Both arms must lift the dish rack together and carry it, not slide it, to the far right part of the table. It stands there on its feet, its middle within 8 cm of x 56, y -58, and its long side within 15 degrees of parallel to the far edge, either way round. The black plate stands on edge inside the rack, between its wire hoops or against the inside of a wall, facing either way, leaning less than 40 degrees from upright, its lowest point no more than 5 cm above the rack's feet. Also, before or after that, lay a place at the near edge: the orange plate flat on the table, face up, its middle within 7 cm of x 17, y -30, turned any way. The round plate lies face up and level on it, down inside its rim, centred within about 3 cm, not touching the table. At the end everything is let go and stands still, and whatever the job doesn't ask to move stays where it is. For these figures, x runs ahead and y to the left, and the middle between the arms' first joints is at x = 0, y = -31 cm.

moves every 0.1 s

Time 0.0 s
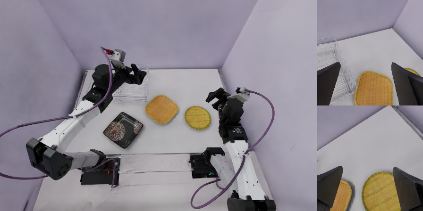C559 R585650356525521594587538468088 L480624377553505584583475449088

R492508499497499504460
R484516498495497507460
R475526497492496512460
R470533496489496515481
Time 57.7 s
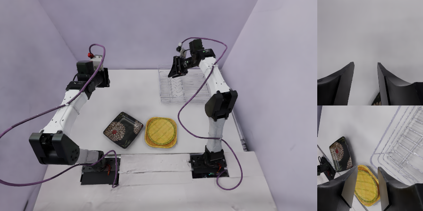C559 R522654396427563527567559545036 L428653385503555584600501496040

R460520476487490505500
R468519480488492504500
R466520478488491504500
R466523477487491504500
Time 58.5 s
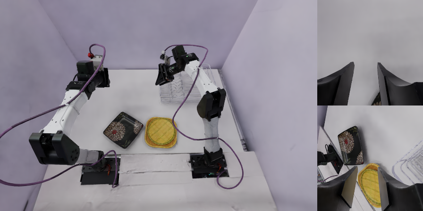C559 R502661386422563507557565550036 L428653385503555584600501496040

R464529475487490504500
R471526479488492503500
R470530477488492503500
R471532477488492503500
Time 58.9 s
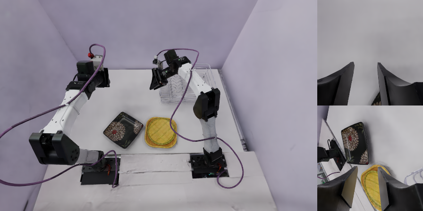C559 R493666380421562498552568551036 L428653385503555584600501496040

R467535475487491503500
R473530479488492503500
R473533476488492503500
R475534475488492503500
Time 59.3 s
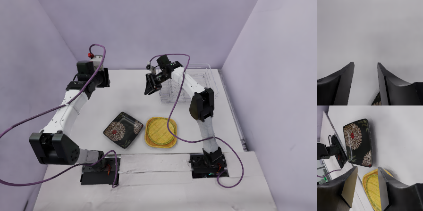C559 R485672375421561490548571552036 L428653385503555584600501496040

R472538473488491503500
R477531478489493503500
R477534476489492502500
R478537474489493502500
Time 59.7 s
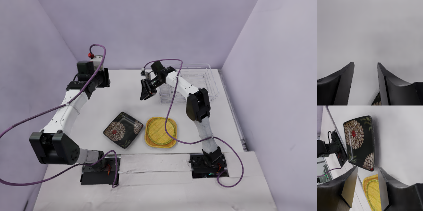C559 R478679370421559482543573553036 L428654385503555583600501496040

R478539474489492502500
R481536475489493502500
R482533477489494502500
R486528479489495502500
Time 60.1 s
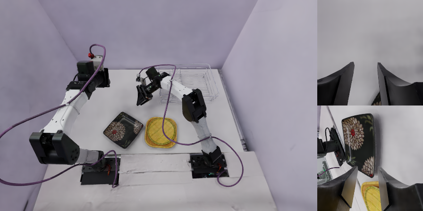C559 R472687365422558476539575553036 L428654385503555583600501496040

R488525481490495502500
R489524482490495501500
R491524482490496500500
R493521483490496500500
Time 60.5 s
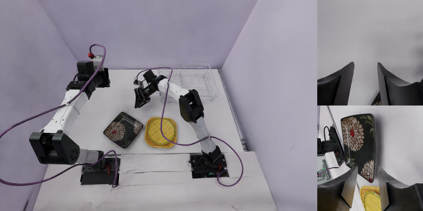C559 R469691362422557473537576553036 L428654385503555583600501496040

R494518485491497501500
R495517485491497501500
R495517485491497501500
R496519484490496500500
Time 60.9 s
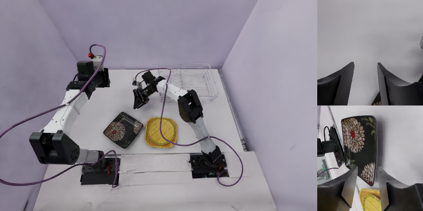C559 R467692362422555472535577553036 L428654385503555583600501496040

R497519484490497499500
R499518486490497499500
R500513488491498499500
R501510489491498500500
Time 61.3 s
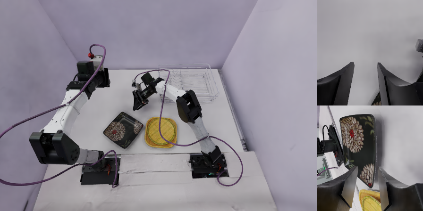C559 R466694360422556470535577553036 L428654385503555583600501496040

R501510489492498500500
R501510489492498500500
R501510490492498499500
R502508492494499499500
